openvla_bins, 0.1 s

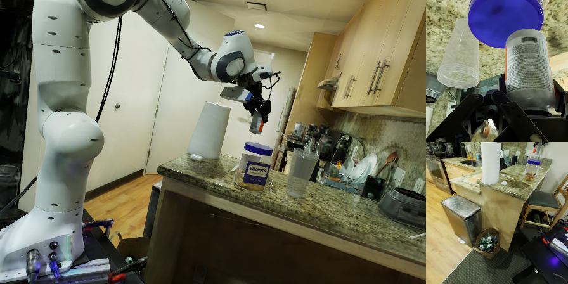R 188 -93 1008, 36 75 56, -58 -29 76, 51. Camera 339, 23 -96 -19

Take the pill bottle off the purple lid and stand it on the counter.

128 128 128 128 128 128 30
